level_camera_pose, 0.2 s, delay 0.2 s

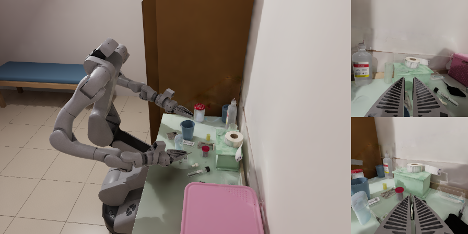R 49 983 1080, 85 27 46, 47 1 -88, 6. L 91 916 1357, 85 23 -47, -44 -16 -88, 20. Camera 1122, 0 56 83, 100 0 0
R512746520585527546547501412006 L523729589585523453456484412020

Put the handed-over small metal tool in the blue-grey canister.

R515738532582516556556501417000 L523729585583508445450468420021
